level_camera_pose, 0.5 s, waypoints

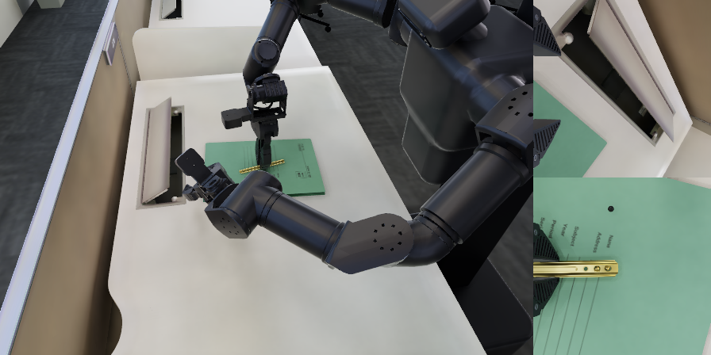R -11 808 888, -3 100 -2, -35 0 94, 16. L -177 736 743, -39 58 71, 71 -30 63, 64. Camera 833, 0 70 71, 100 0 0
R497702472497600498465500594016 L456684436461558571571470563064

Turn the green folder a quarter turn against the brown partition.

R497702472497600498466501594032 L456684436462558571571469563065
